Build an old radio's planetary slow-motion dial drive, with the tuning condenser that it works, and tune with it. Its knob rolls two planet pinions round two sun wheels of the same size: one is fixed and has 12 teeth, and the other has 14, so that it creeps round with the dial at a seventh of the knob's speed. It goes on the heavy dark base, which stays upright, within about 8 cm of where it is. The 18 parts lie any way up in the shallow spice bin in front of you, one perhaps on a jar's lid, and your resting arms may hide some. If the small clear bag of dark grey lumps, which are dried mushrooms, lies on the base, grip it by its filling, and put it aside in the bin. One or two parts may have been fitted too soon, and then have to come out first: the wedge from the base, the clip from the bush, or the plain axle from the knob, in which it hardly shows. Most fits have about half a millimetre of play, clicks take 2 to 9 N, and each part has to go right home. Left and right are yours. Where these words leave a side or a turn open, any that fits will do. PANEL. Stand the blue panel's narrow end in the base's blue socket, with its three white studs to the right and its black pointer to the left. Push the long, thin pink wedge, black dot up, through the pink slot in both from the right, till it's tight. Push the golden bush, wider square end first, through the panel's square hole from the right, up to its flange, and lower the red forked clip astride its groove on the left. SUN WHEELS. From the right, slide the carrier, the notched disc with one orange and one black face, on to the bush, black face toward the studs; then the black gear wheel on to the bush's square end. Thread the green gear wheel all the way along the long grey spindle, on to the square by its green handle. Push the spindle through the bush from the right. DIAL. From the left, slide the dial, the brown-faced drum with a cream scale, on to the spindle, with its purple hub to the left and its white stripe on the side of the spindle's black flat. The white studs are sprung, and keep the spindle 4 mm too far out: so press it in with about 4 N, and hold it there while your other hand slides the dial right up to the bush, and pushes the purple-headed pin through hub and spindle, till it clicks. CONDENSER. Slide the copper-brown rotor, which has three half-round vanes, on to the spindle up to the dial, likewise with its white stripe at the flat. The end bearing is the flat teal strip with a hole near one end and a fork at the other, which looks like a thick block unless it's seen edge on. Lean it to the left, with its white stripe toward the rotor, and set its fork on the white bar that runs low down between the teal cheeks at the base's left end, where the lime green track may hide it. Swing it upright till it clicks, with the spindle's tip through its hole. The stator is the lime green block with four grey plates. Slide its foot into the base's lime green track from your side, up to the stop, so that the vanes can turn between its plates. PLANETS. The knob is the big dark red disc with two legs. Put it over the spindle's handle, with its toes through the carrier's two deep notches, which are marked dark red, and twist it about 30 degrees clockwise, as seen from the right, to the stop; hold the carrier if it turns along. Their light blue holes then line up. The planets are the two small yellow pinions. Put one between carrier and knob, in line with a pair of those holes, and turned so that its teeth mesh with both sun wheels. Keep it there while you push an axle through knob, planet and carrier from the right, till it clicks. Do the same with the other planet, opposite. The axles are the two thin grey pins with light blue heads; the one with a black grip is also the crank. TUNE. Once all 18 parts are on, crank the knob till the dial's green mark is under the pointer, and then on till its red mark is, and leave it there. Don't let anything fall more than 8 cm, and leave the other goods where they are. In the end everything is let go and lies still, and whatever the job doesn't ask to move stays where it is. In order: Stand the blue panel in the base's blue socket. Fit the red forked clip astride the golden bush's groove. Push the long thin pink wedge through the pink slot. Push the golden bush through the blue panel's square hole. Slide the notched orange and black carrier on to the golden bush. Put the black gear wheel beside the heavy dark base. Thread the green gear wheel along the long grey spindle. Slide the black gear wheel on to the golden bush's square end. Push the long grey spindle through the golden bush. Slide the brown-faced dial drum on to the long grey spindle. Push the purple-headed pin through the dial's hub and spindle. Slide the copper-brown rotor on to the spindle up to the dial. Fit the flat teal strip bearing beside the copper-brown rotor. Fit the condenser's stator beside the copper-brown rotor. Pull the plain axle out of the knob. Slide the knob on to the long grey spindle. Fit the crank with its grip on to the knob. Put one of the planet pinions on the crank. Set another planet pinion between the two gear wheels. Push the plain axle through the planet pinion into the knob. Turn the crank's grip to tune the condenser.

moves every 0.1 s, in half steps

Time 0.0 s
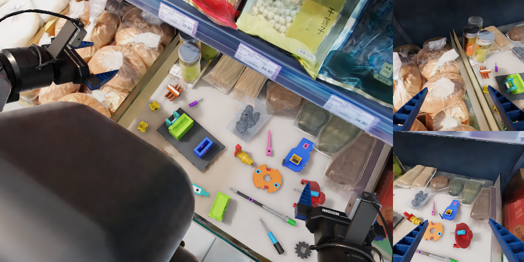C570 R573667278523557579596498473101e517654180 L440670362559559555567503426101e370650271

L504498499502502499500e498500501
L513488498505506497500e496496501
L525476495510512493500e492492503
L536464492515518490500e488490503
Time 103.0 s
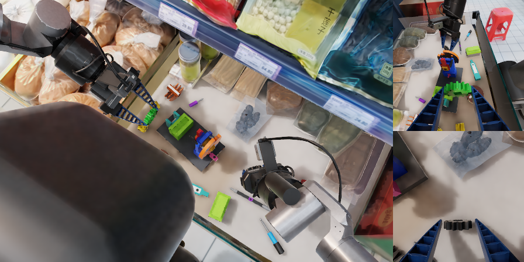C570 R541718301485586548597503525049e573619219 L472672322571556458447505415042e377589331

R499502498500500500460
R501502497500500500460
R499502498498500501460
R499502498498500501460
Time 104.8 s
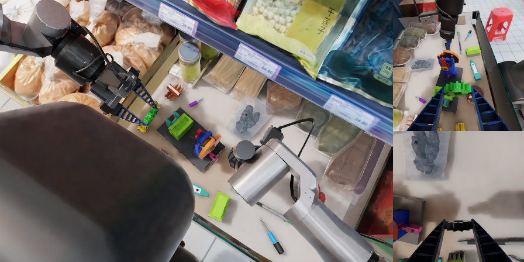C570 R533709300506597524580510441042e566629233 L472672322571556458447505415042e377589331

R469482514485568506490
R470480516487568502490
R470480516489568498490
R471480515491568494490
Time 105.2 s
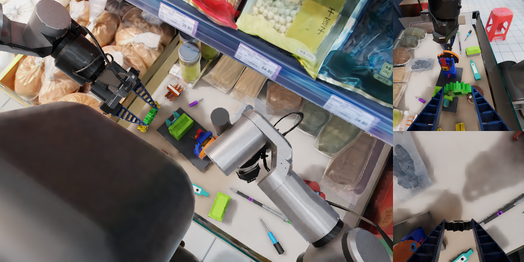C570 R528706302515599508538501407042e557635246 L472672322571556458447505415042e377589331

R469480514493568490490
R469482514493568486490
R469482514495566482490e450474580
R470480513495564479490e461438589
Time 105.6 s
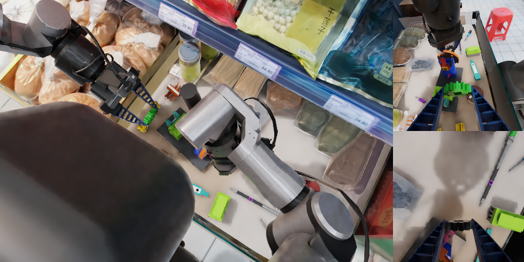C570 R522704302526596490485494401042e545634260 L472672322571556458447505415042e377589331

R480476516495562472490
R478478517494562470490
R474480515494560473490
R476480519495560472490
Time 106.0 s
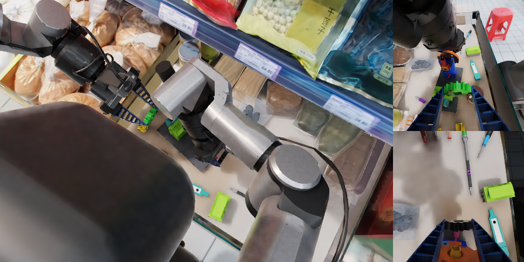C570 R517700304535588470440497420042e532624275 L472672322571556458447505415042e377589331

R477486520499534484490
R480492521501508494490
R489498512e482480512
R490498510e494482509
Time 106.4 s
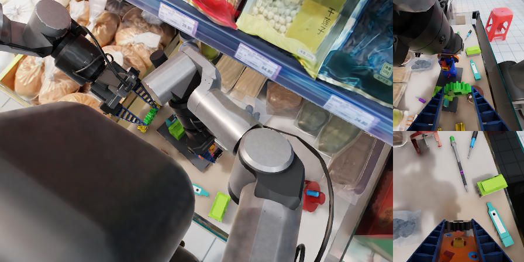C570 R515699306538585464432499427042e524620279 L472672322571556458447505415042e377589331

R493498512
R492500510
R492500510
R492500510
R492500510
R492500510
R492500510
R492500510
R492500510
R492500510
R492500510
R489500512
R486500515
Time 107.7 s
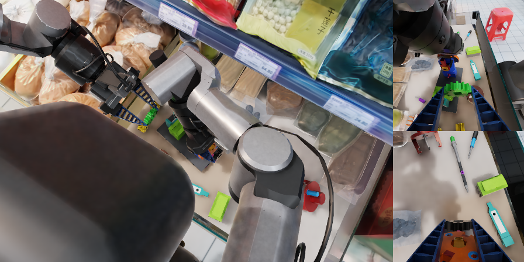C570 R515699306538585464432499427042e524619280 L472672322571556458447505415042e377589331

R482500517
R482500520504498502490e477476513
R479500522e476470514
R476500526507496503490
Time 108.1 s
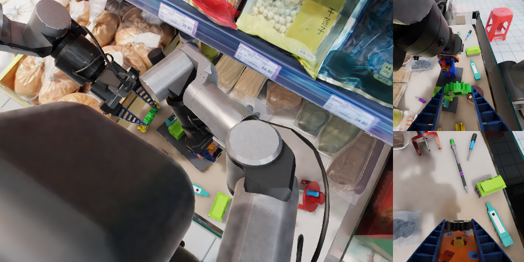C570 R514698306539584462432499427042e521616281 L472672322571556458447505415042e377589331

R476502526508496504490
R474504525506498505490
R474504525506498505490e475480510
R472504524506498505490e478476510
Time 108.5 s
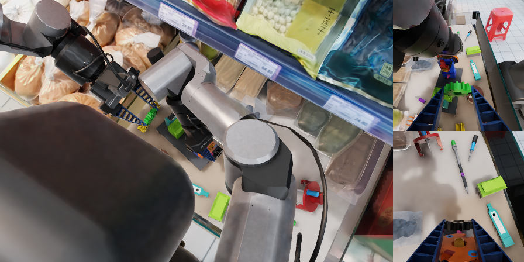C570 R514698306540583461432498427042e520616282 L472672322571556458447505415042e377589331

R500500500500500500490
R500500500500500500490
R503502493
R498502494
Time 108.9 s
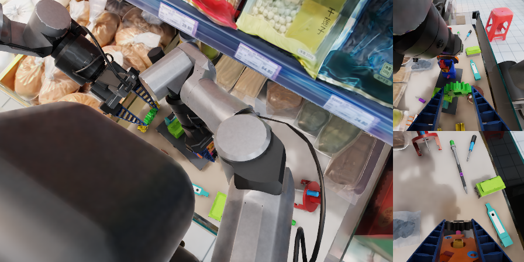C570 R514698306539583461432498427042e519613283 L472672322571556458447505415043e377589331

Re508508497
hold
R494502499
hold
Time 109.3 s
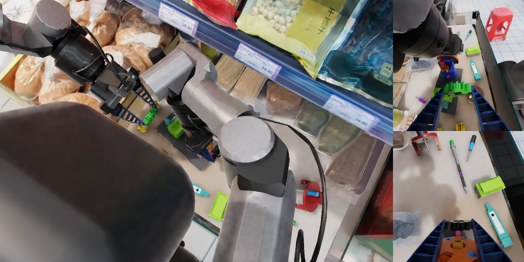C570 R514698306539583461432498427042e520614282 L472672322571556458447505415043e377589331

hold
R498504501504498502490
R500506500508498504490
R500504500505500504490
R497502502e496482505
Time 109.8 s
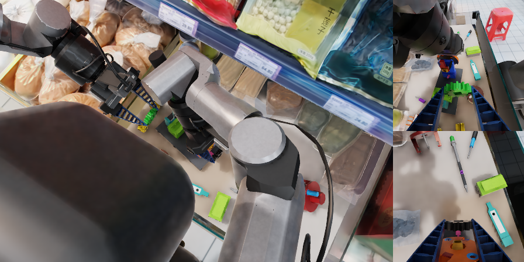C570 R514699306537586463432498427042e523614282 L472672322571556458447505415043e377589331

R495500503e488478508
R504496509
R500498507
R498498504
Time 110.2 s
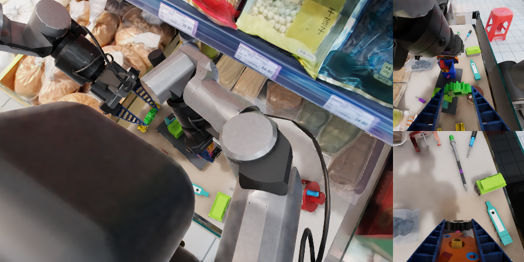C570 R514699306537585463432498427042e521611283 L472672322571556458447505415043e377589331

R498498504
R498500504e495490503
R498500504
R499498506
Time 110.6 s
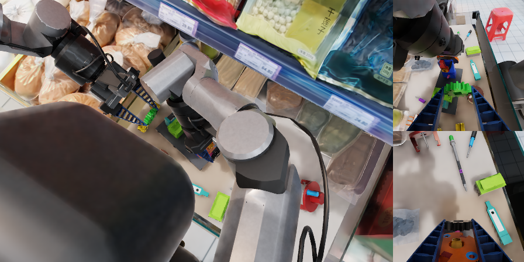C570 R513699306537585463432498427042e521610283 L472672322571556458447505415043e377589331

R498500504
hold
hold
R496500505
R493500507
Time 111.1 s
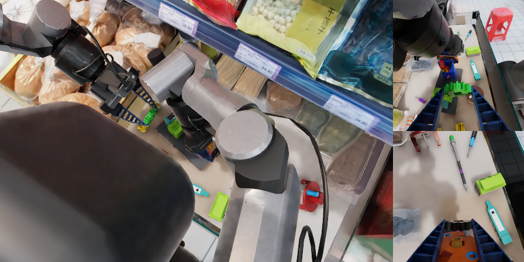C570 R513699306538585463432498427042e520610283 L472672322571556458447505415043e377589331

R493500507
R492500510
R489500512
R489502512
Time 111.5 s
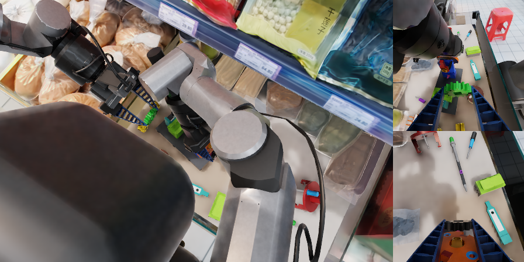C570 R513699307538584462432498427042e519611283 L472672322571556458447505415043e377589331

R491502511
R491502511
R491502511
R491502511
R491502511
R491502511
R491502511
R491502508
R491502508
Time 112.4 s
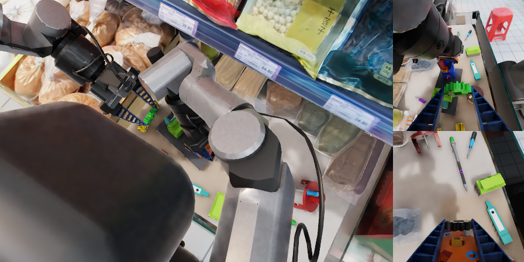C570 R513699307538584462432498427042e518611283 L472672322571556458447505415043e377589331

R491502508
R492502510
R492502510
R492502510
R489502512
R487502516506498501490
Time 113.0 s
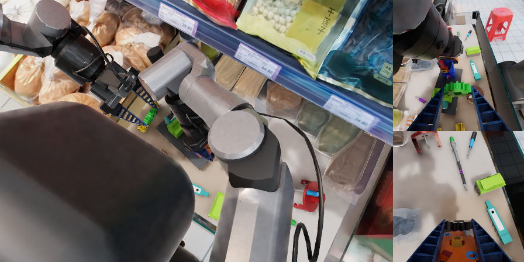C570 R513699307539584462432498427042e518611283 L472672322571556458447505415043e377589331

R486502519507498503490
R485502520507498503490
R483502521507500503490
R500500500500500500490
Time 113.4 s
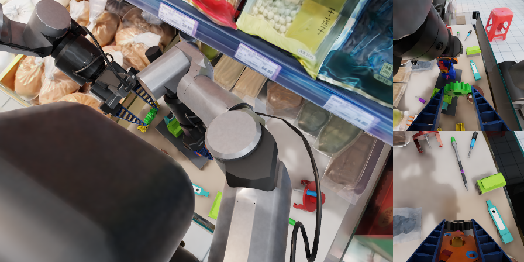C570 R513698308539584463432499426042e517611284 L472672322571556458447505415043e377589331

R500500500
R504500492
R504500492
R504500495e507498500
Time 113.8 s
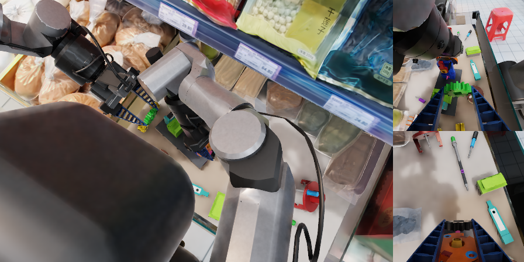C570 R513699307539584463432499426042e519611283 L472672322571556458447505415043e377589331

hold
hold
R506500498500500500490
R509500499501500502490
R507500500
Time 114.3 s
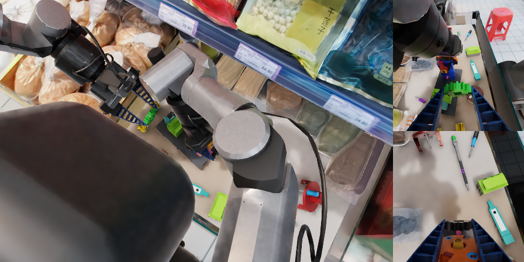C570 R514699307538585464432499426042e520610283 L472672322571556458447505415043e377589331

hold
R498500501
R497498502
R497498502
